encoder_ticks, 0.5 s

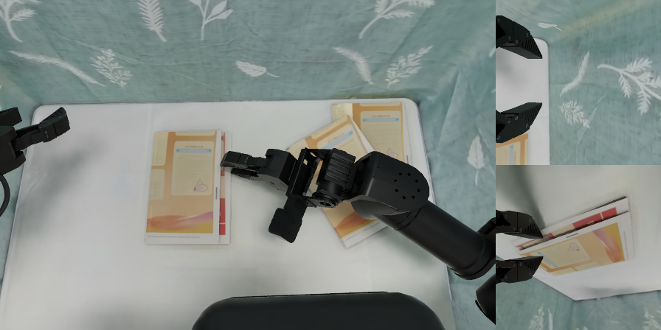R joints -14 -39 43 -120 50 -12 51, 360 56 57, 31 68 -66, 29 59 75, 33. L joints 35 62 55 -132 106 62 35, 428 397 211, 71 -3 -70, -4 -100 -1, 78. Camera 156 29 761, 28 -1 -96, -5 -100 0
1887,1599,2541,683,2613,1908,2633,33,2444,2757,2673,551,3256,2758,2451,78

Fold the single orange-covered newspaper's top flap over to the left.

1879,1611,2556,695,2627,1901,2636,32,2442,2762,2671,556,3258,2756,2451,78
